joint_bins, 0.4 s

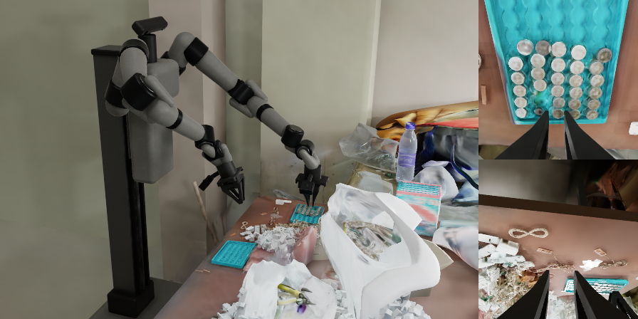R joints -68 52 -100 -118 -71 -5 -48, 351 -90 75, 42 5 -91, -11 99 0, 21. L joints -48 5 -54 -55 -28 37 -70, 550 63 29, 0 0 -100, -100 -4 0, 13. Camera 927 -1648 819, -33 88 -34, 94 35 0

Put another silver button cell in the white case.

128 128 128 128 128 128 128 62 130 126 130 133 126 126 130 37
